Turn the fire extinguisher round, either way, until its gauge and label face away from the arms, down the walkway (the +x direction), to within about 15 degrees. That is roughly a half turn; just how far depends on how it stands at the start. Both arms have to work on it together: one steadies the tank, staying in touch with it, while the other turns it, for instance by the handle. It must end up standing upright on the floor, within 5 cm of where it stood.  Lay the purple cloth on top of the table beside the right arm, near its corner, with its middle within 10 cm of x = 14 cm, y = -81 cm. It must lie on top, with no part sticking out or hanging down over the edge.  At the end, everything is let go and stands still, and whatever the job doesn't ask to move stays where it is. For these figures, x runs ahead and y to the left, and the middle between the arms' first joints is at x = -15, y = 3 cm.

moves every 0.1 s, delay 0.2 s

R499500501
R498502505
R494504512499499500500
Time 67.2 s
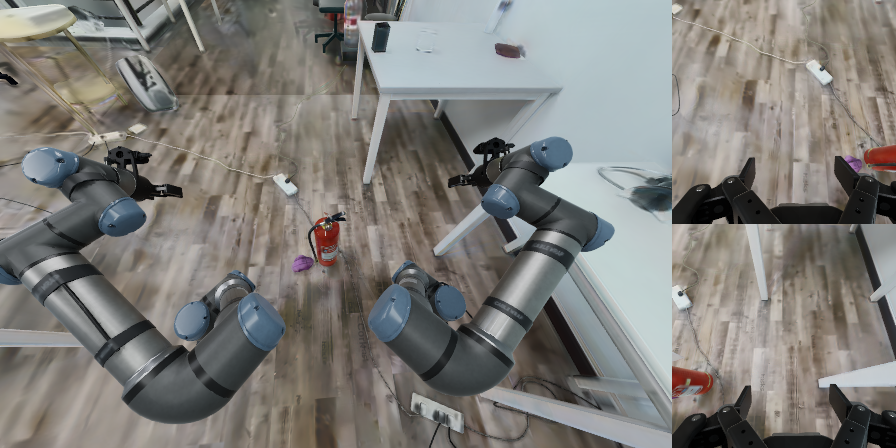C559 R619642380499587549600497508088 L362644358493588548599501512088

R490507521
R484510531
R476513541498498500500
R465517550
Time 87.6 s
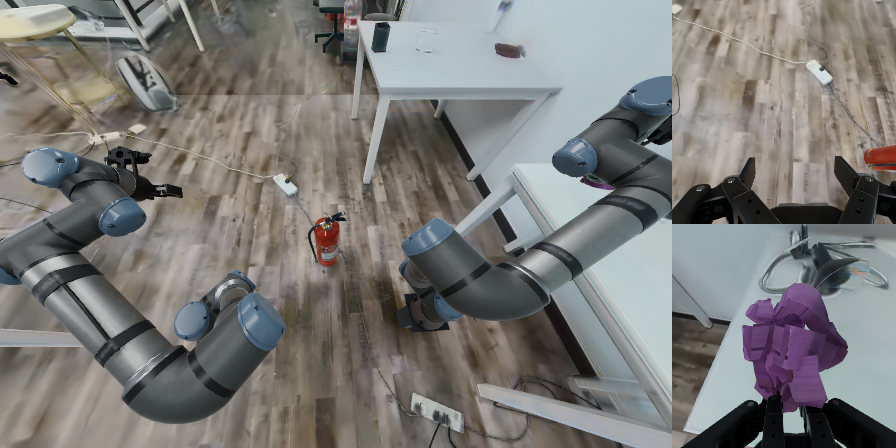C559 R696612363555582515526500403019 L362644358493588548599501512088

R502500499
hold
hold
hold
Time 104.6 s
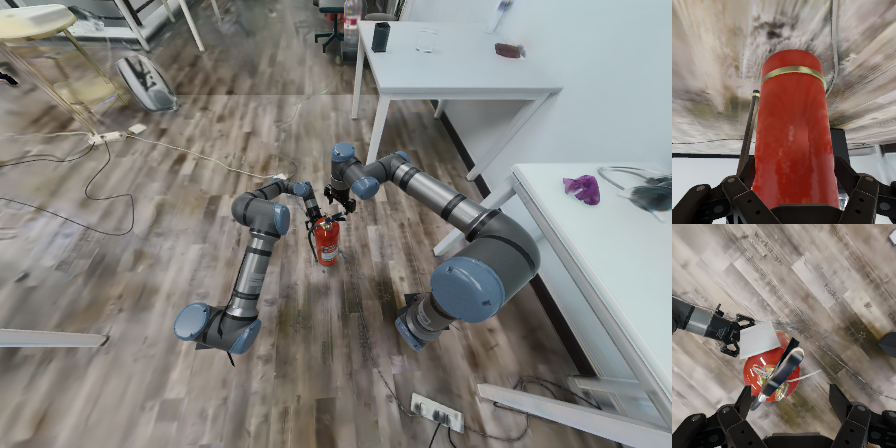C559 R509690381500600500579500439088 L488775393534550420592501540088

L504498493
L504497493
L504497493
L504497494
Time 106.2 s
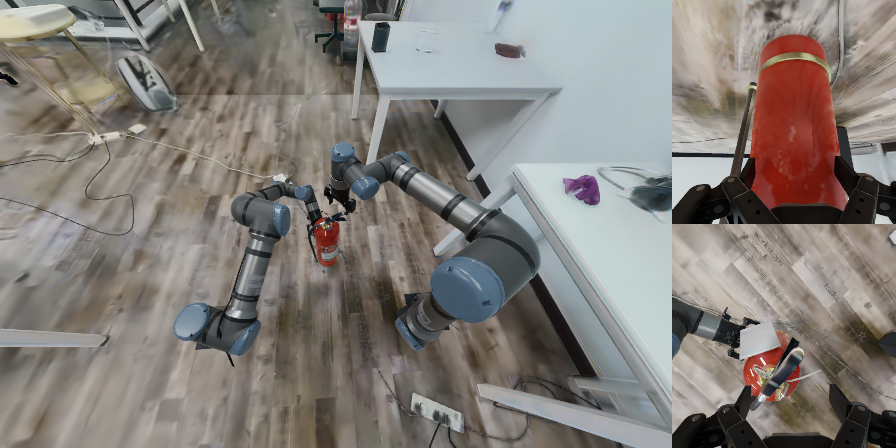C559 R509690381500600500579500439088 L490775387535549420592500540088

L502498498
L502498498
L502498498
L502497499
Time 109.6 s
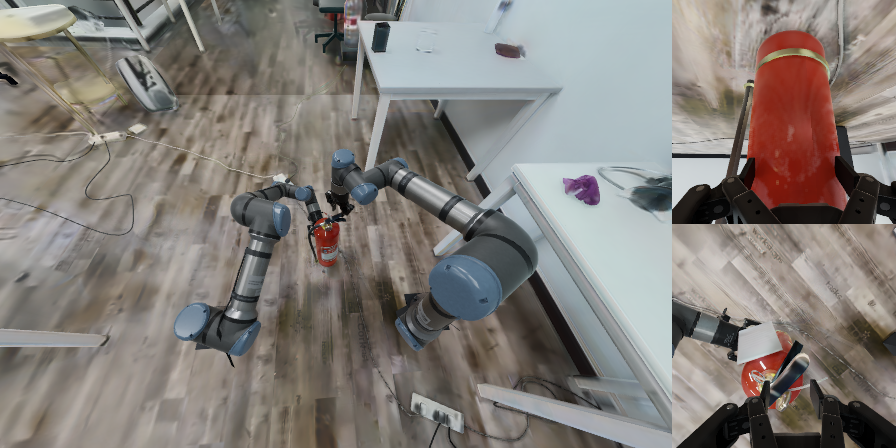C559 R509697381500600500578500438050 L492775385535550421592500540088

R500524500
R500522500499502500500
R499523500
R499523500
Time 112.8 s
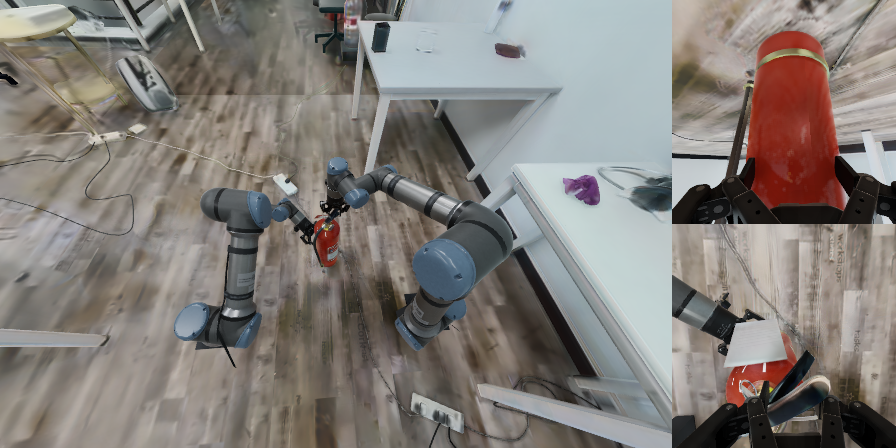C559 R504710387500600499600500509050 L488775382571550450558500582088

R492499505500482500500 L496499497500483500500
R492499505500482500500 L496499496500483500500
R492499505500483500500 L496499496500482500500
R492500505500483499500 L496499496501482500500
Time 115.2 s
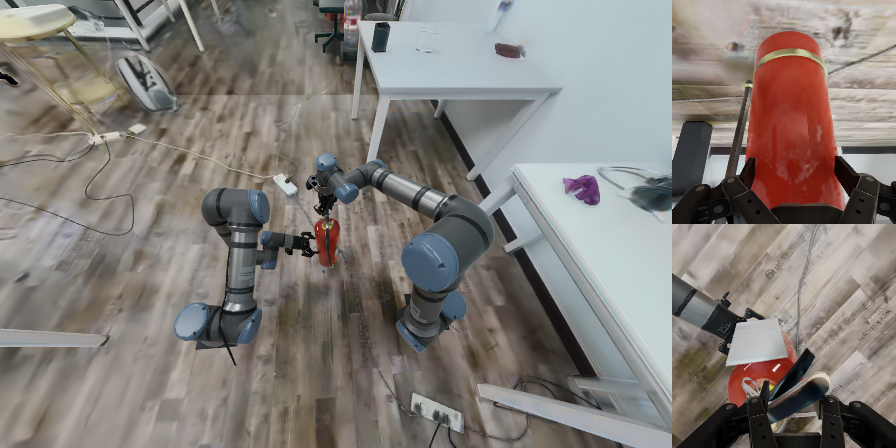C559 R494709390500600499567500574050 L486775376586550512487499599088

R496500500500493500500 L499500497500493500500
R496500500500493500500 L499500497500493500500
R496500499500493500500 L500501497500493500500
R496500499500493500500 L500501497500492500500
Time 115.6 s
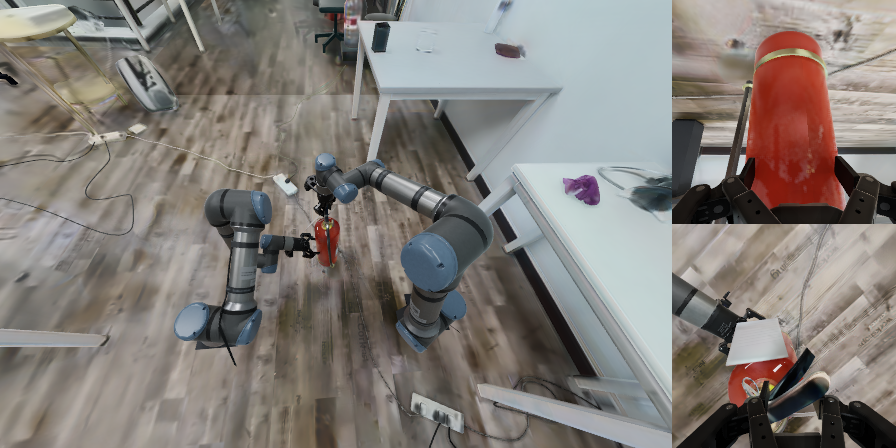C559 R493709390500600499562500578050 L486774375585550517480499598088

R496500499500492500500 L500501497500492500500
R496500500500493500500 L500501497500493500500
R497500500500495500500 L500501498500495500500
R498500500500497500500
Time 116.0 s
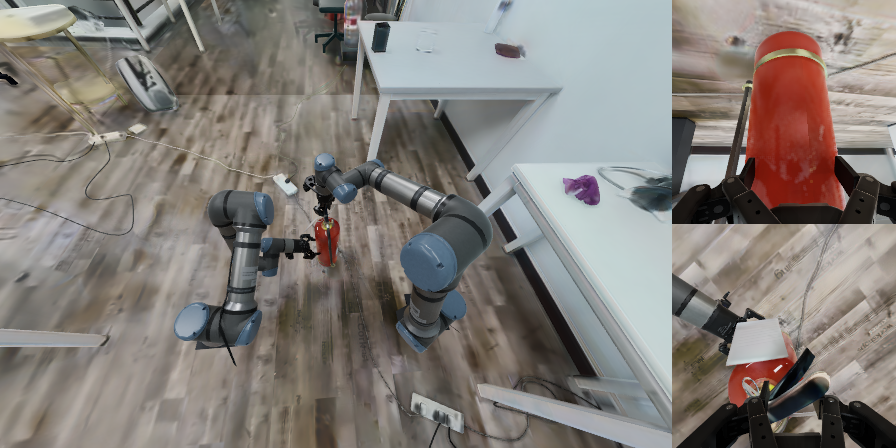C559 R493709390500600500558500582050 L486775375584550523474499597088

hold
hold
hold
hold
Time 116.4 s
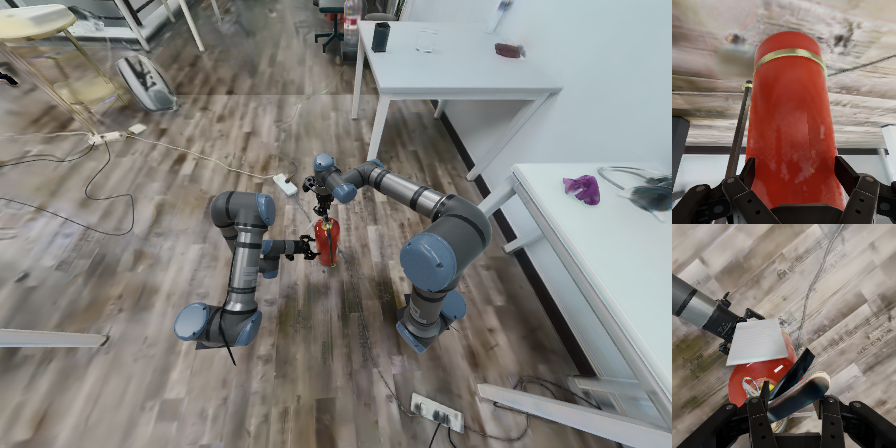C559 R492709390500600500555500584050 L486775374583550525471499596088

hold
hold
hold
R498501500500496500500 L500500499500496500500
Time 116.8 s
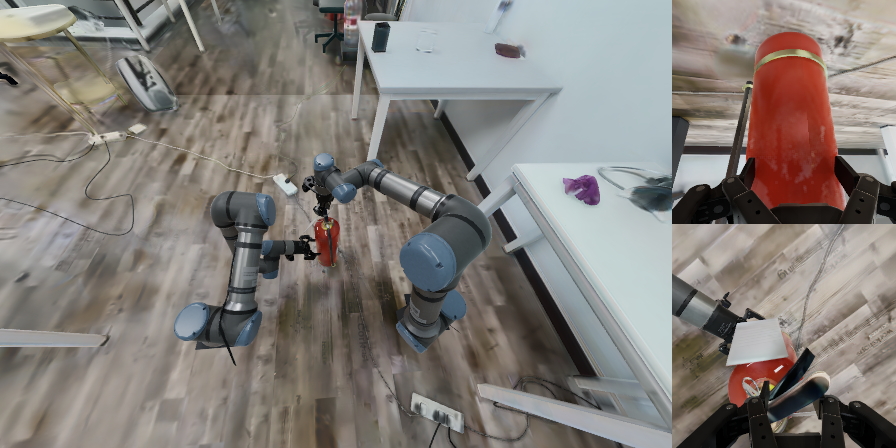C559 R492709390500600500554500584050 L486775374583550526471499596088

R496500499500492500500 L500500498500492500500
R494500498500488500500 L501499497500488500500
R493500498500485500500 L501499496500485500500
R493500497500484499500 L502499495500484499500
R493500497500483499500 L502499495500483499500
R493500497500483499500 L502499495500483499500
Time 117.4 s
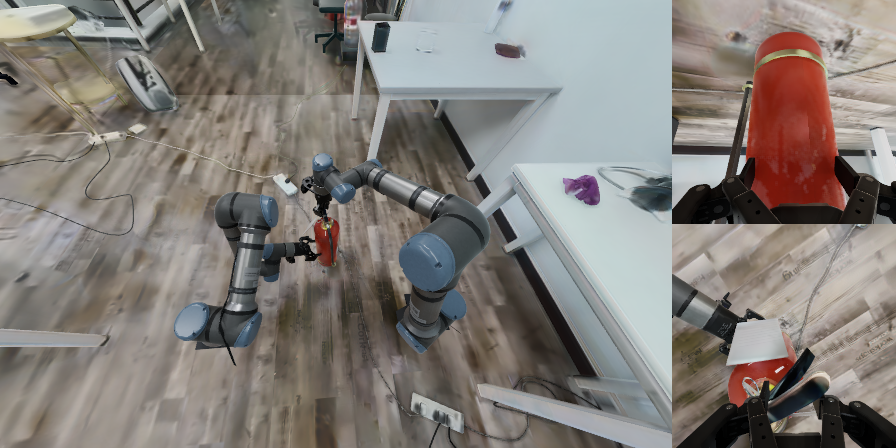C559 R491709390500600500547500588050 L486775373580550533463499593088

R493500497500482500500 L502499495500483499500
R493500496500482500500 L503499495500483500500
R493500496500482500500 L503499495500482500500
R493500495500482500500 L503499495500482500500
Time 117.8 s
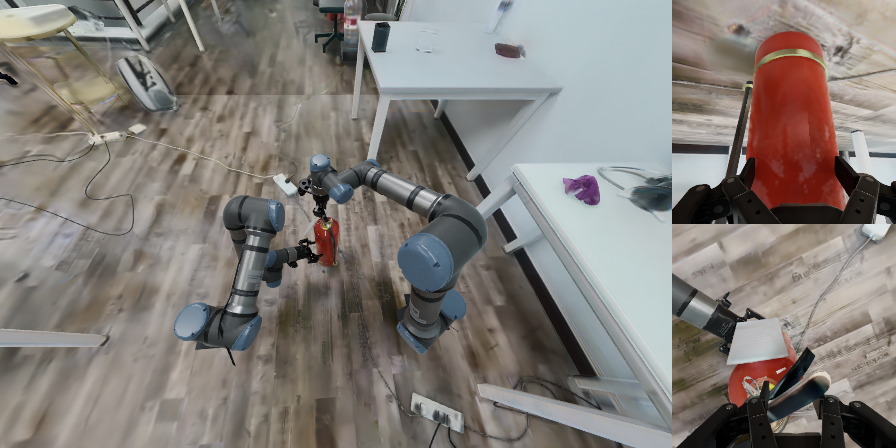C559 R489709389501600500534500594050 L486775372575550543450499587088

R493500495500483500500 L503499495500482500500
R494499495500483500500 L503499496500482499500
R494499495500483500500 L503499496500483499500
R494499495500482500500 L503499496501483499500
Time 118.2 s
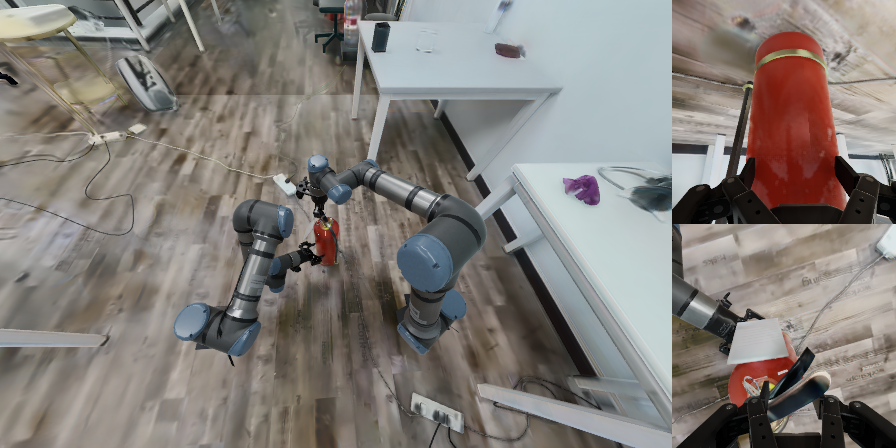C559 R487708388500600500520500598050 L487775371567550554438499578088

R494499495500482500500 L504499497501483500500
R494499494500482500500 L504499497501482500500
R495499494500482499500 L504499497500482500500
R495499494500483499500 L504498497500482500500
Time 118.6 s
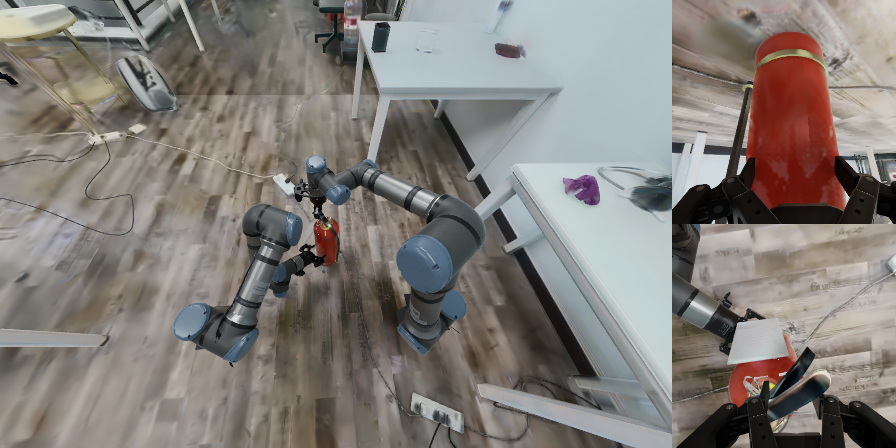C559 R485708387500600500505500600050 L488775370559550563427499569088

R495499494500483499500 L505498497500482499500
R495500494500483500500 L505497498501483499500
R496500494500482500500 L505497498501483499500
R496500493500482500500 L506497498501483499500
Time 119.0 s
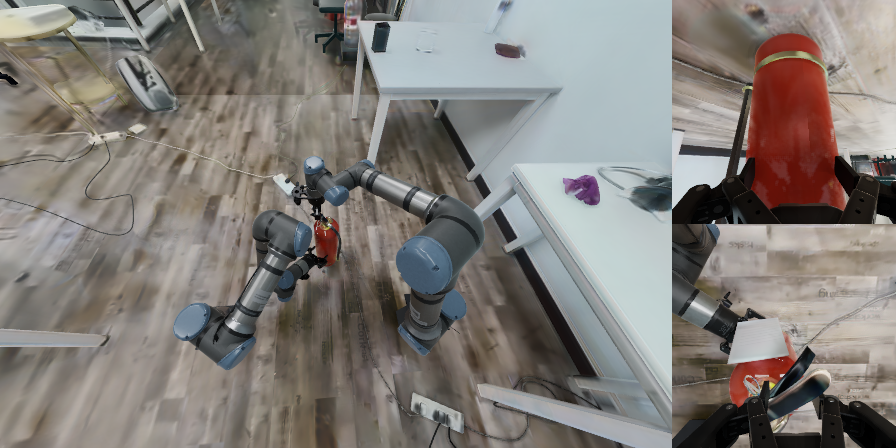C559 R484708385501600500491500600050 L489776369549551571418499557088

R496500493500482500500 L506497498501482500500
R497500492500482500500 L506497498501482500500
R497499492500483500500 L506497498501482500500
R497499492500483500500 L506496498501482499500
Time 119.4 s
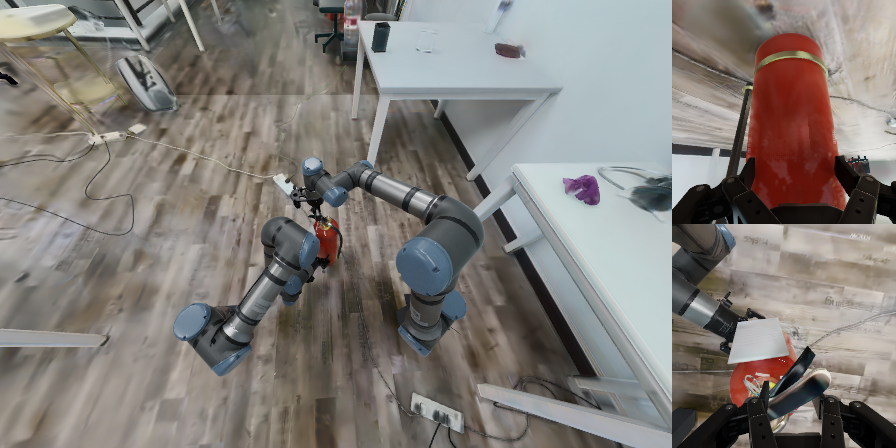C559 R482708384501600500476500597051 L490776368538550577410499545088

R498499492500483500500 L506496499500483499500
R498499491500483500500 L506496499500483499500
R498499491500482500500 L507497499500483499500
R498499491500482500500 L507497500501482499500
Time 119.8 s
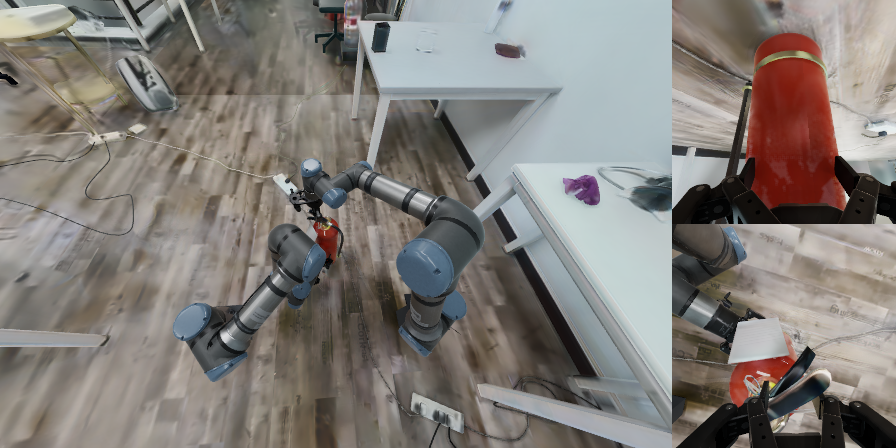C559 R482708382501600500462500593051 L491776367526550582405499531088

R499499492500483500500 L506497500501483500500
R499499493500487500500 L505496500501486500500
R500498494500487500500 L505496500501487500500
R500498494500488500500 L505496500501488499500
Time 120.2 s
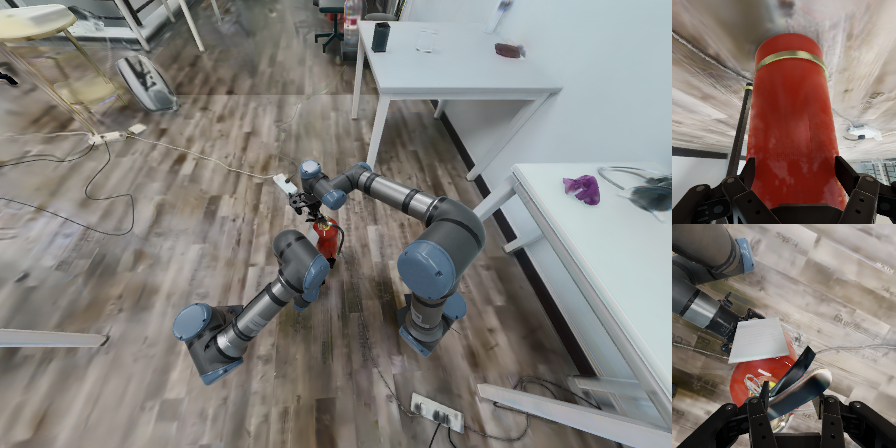C559 R481708380501600500449500586050 L492776367514550585401499517088

R500498494500489500500 L505496501501489499500
R500498494500489500500 L505497501501489499500
R501498495500490500500 L504497501500490499500
R501498495500490500500 L504497501500490499500
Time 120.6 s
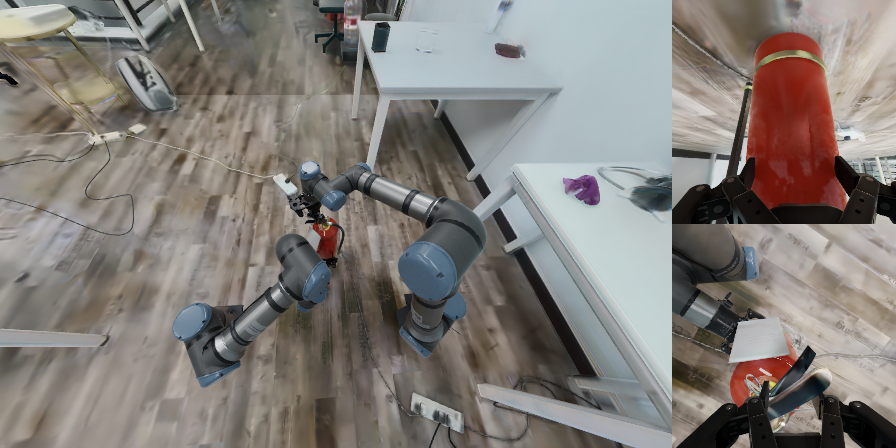C559 R481708378501600500441500581050 L493776367505550586400499507088

R501499495500491500500 L504497501500491500500
R501499495500492500500 L504497501501492500500
R501499495500492500500 L504496501501492500500
R501498495500492500500 L504496502501492499500
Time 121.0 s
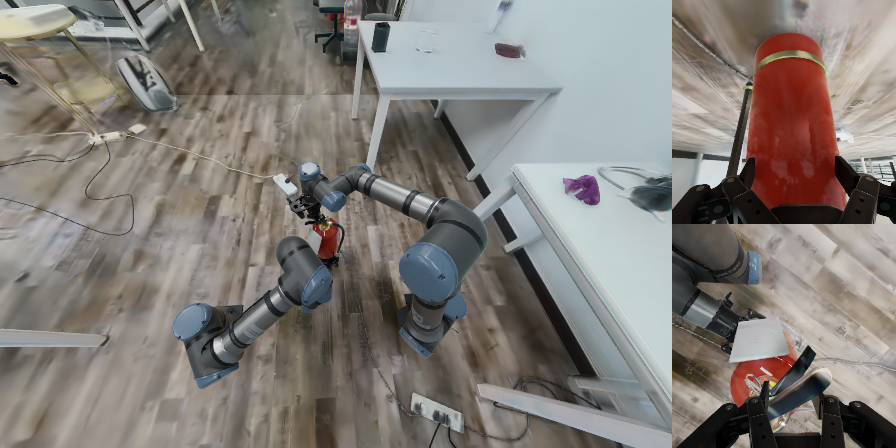C559 R481708377501600500435500576050 L494776367498550586400499499088

R501498495500491500500 L504496502501491499500
R501498496500493500500 L503496502501493499500
R501498496500493500500 L503496502501493499500
R501498496500493500500 L503496502500493499500
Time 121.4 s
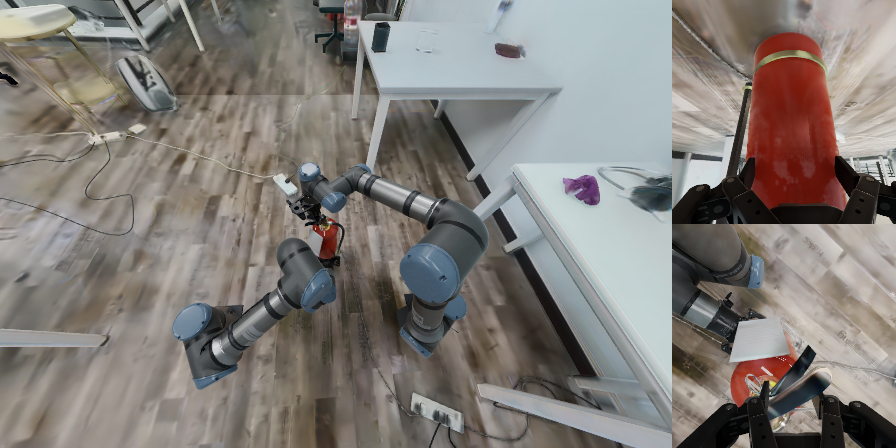C559 R481708376501600500430500571050 L494776367493550586400499492088

R501498496500493500500 L503496502500492499500
R501498495500492500500 L504496502500492499500
R501499496500494500500 L503496502501493500500
R501499497500495500500 L503496502501495500500
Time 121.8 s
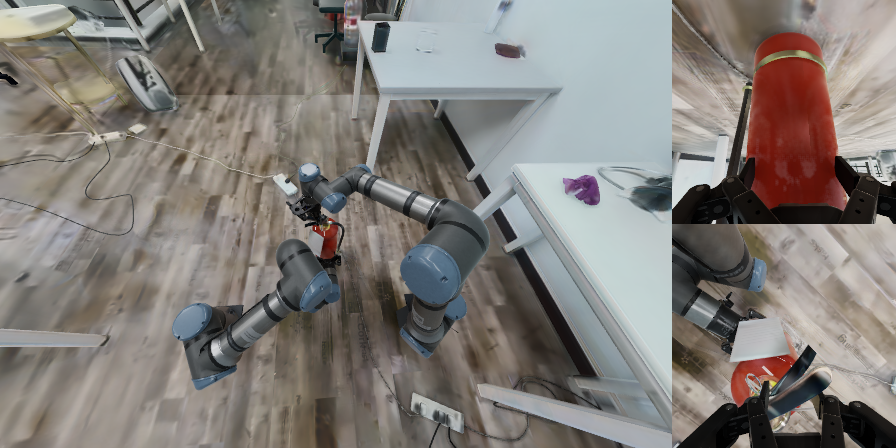C559 R481708376501600500426500567050 L495776367488550586401499486088

R501499498 L502497502501497500500
R501499498 L502497502
R501499498 L502496501
R501499499 L502496501
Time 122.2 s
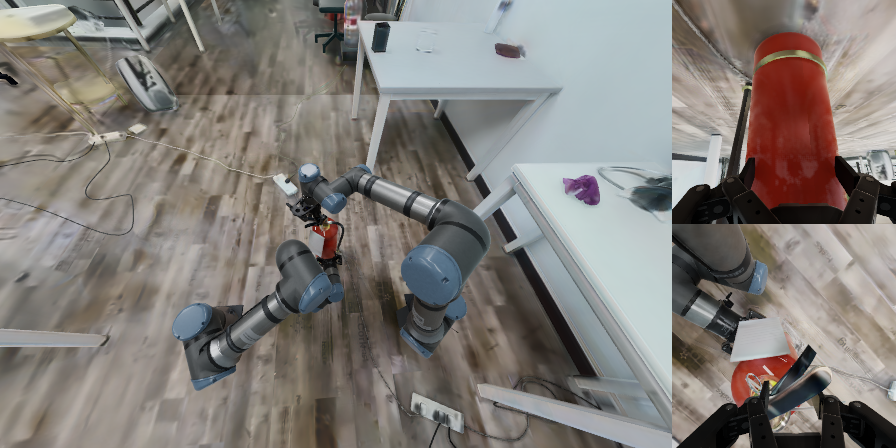C559 R481708375501600500423500564050 L495776367484550585402498482088

L502496501
L502497502
L502497502
L502497502
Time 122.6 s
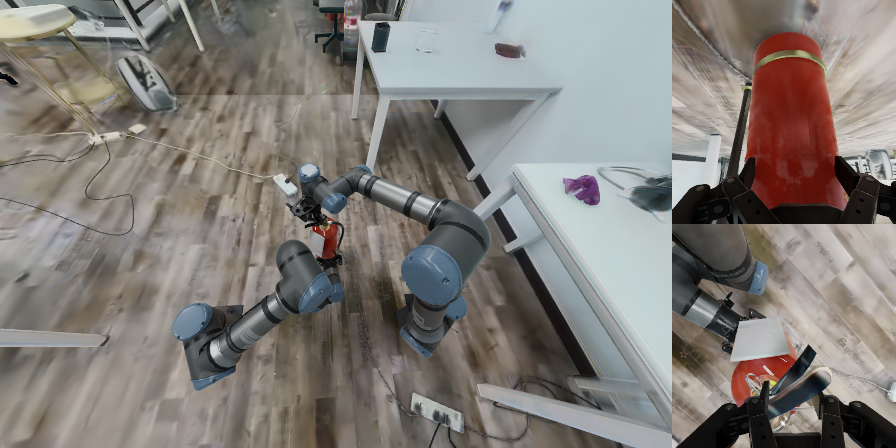C559 R481707375501600500422500563050 L495775367483550585402498481088

L501497502
L501497501
L501497501
L501497501
L501497501
L501497501
L501498501
L501498501
L501498501
L501498501
L501498501
L501498501
L500498501
L501498501
R500500499500508500538 L501498501
R500500499500516500538 L501498501
R500494499500516500538 L501498497
R500488500500513500538 L502498492
R500483501500508500527 L503499487
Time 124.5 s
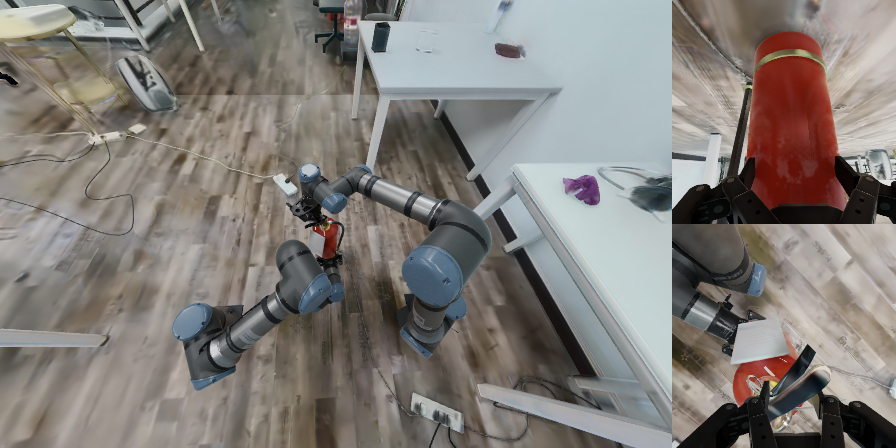C559 R481707375501600500425500567055 L496775367483550585402499481088

R500478501500504500512 L503500484
R500477501 L503500482
R500477501 L503500483
R500478502 L502500483
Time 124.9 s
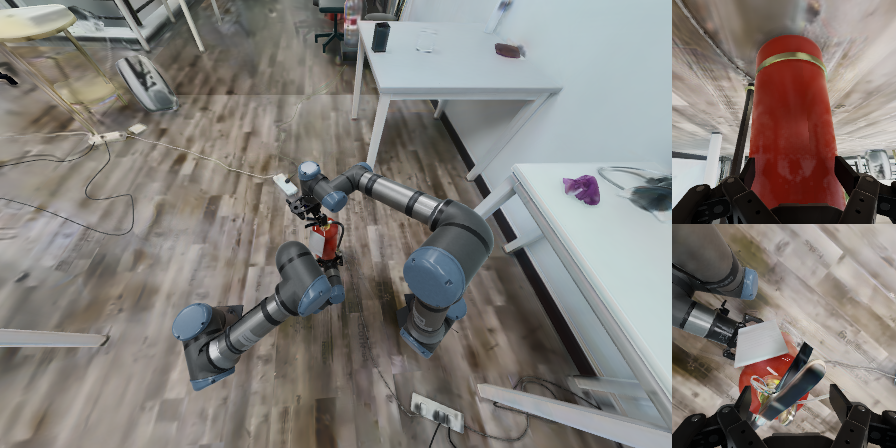C559 R481704374501600500431501573088 L496775365483550585402499481088

R500482502 L502500487
R500484502 L502500488
R500485502 L502500489
R500485501 L502501489
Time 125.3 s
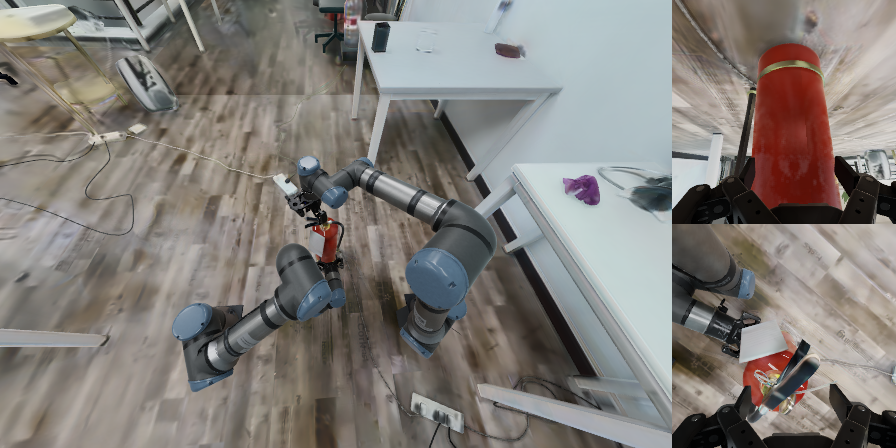C559 R481699374501600500431501573088 L497775361483550585402499481088

R500486501 L501501489
R500487501 L501501490
R500488502 L501500491
R500489502 L501500491
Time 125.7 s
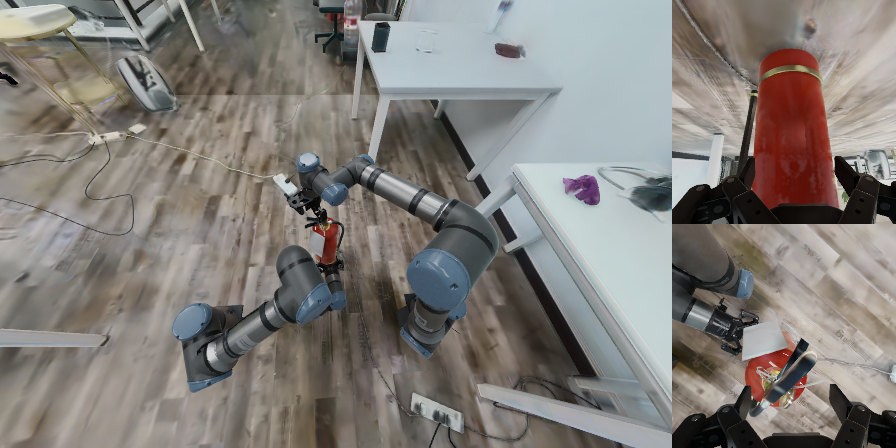C559 R481695374501600500431501573088 L498775358483550585402499481088

R500490502 L501500492
R500490502 L501500493
R500491502 L501500493
R500492502 L501500494
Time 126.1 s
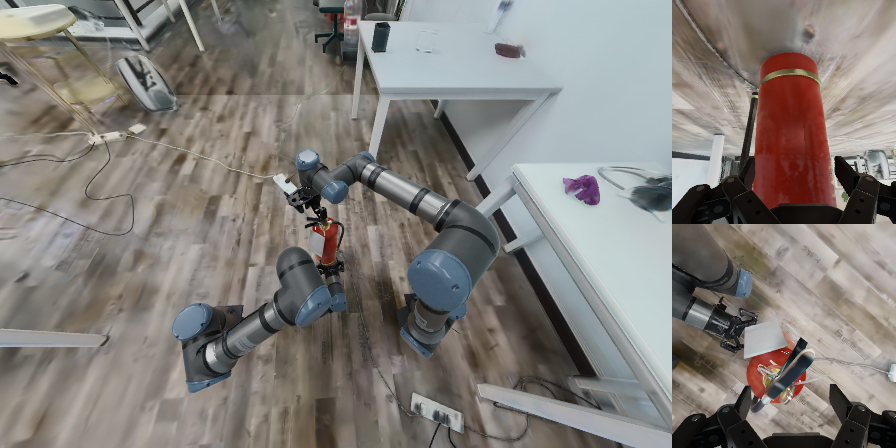C559 R481693374501600500431501573088 L498775356483550585402499481088

R500493501 L501500495
R500494501 L500500495
R500494501 L500500496
R500495502 L500500496
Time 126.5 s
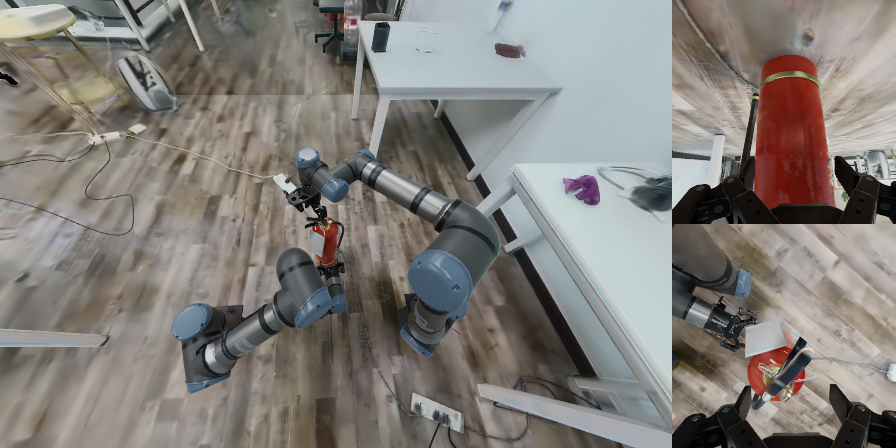C559 R481691374501600500431501573088 L498775355483550585402499481088

R500495502 L500500496
R500495502 L500500496
R500495502 L500501496
R500495502 L500501496
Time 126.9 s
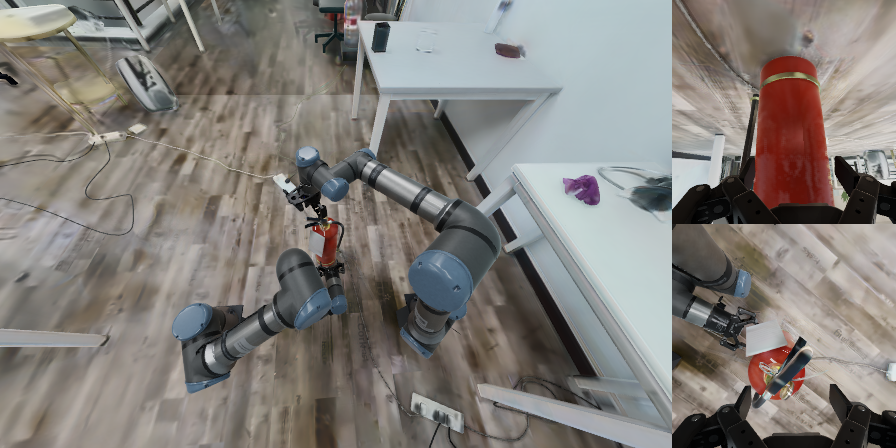C559 R481690374501600500431501573088 L498775354483550585402499481088

R500495502 L501501496
R500495501 L501500496
R500495501 L500500496
R500495501 L500500496
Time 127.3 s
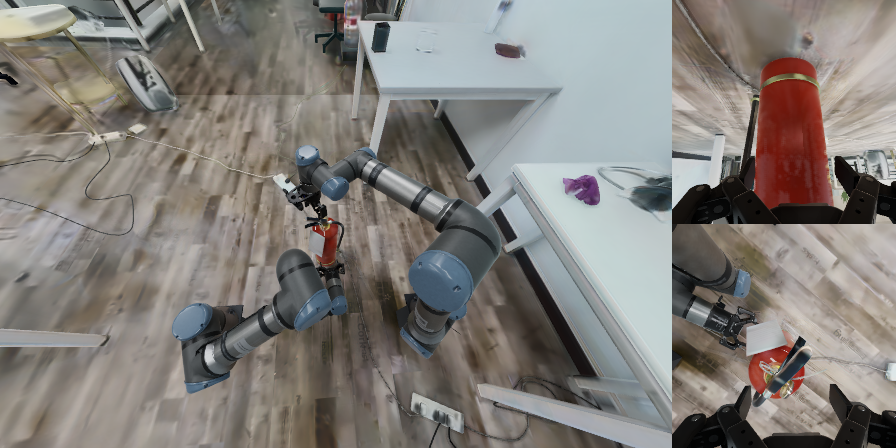C559 R481689374501600500431501573088 L498775353483550585402499481088

R500496502 L500500497
R500497502 L500500498
R500498502
hold
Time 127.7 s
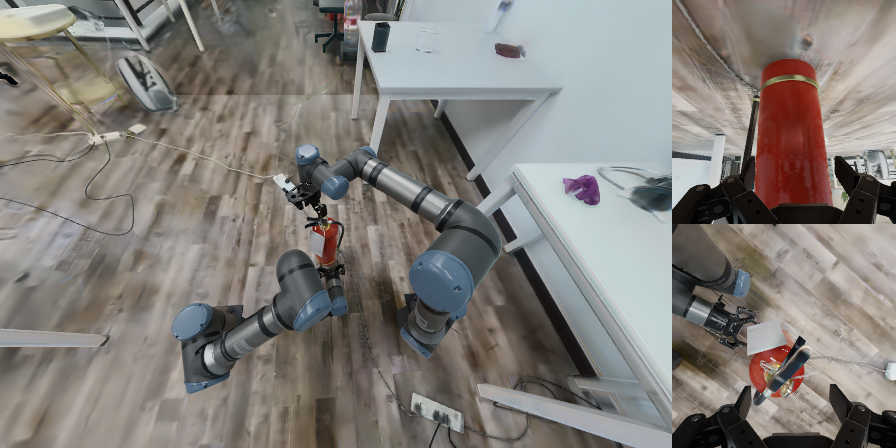C559 R481688374501600500431501573088 L499775353483550585402499481088

hold
hold
hold
hold
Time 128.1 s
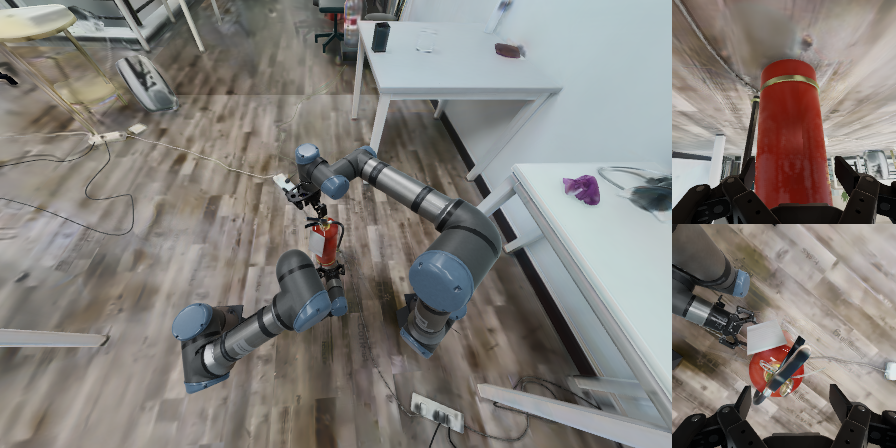C559 R481687374501600500431501573088 L499775352483550585402499481088

hold
hold
hold
hold
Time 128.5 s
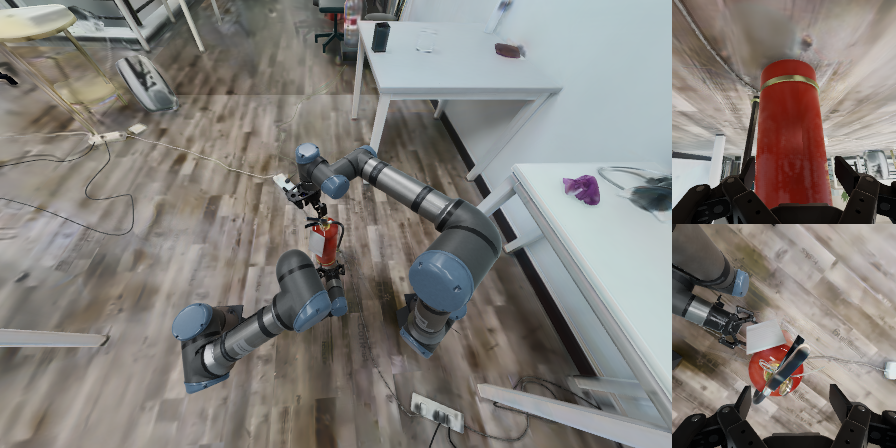C559 R481687375501600500432500573088 L499775352483550585402499481088

hold
hold
hold
hold
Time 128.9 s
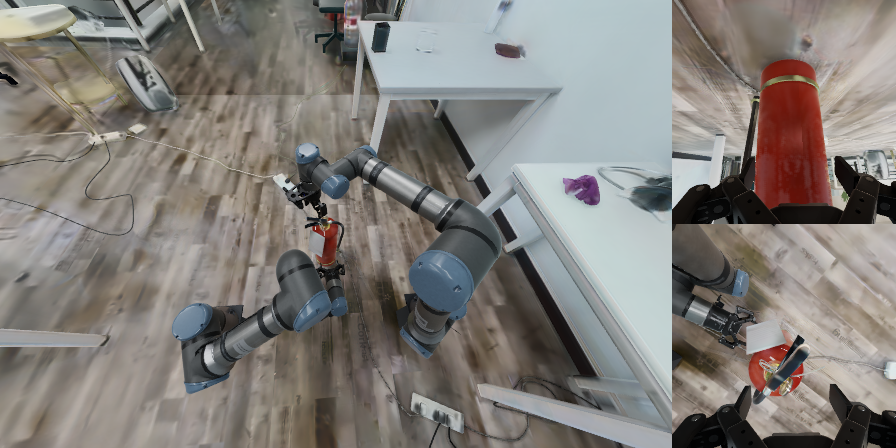C559 R481687375501600500432500573088 L499775352483550585402499481088

done
